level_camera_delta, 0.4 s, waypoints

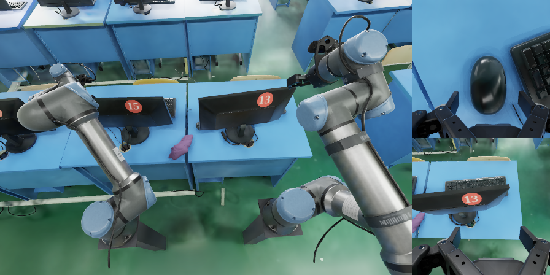R 337 581 559, -5 88 48, 100 3 6, 88. L -740 1041 871, 6 99 11, 95 -3 -31, 88. Camera 1091, -2 86 51, 100 2 0

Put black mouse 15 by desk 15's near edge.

L503536504500501500500
